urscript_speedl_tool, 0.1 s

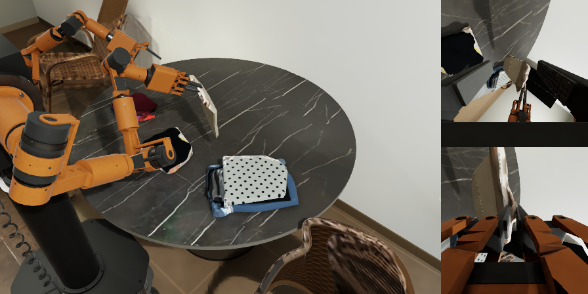R -85 721 1098, 77 49 40, 49 -87 13, 9. L -258 733 1262, 81 57 -11, 57 -73 38, 70. Camera 1053, 0 68 74, 100 0 0

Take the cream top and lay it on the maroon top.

speedl(in_tool([0.048, -0.005, 0.001, 0.01, 0.16, -0.08]), a=5) # right
rq_move(255) # right
speedl(in_tool([-0.009, 0.059, -0.012, 0.01, 0.06, -0.20]), a=5) # left
rq_move(0) # left
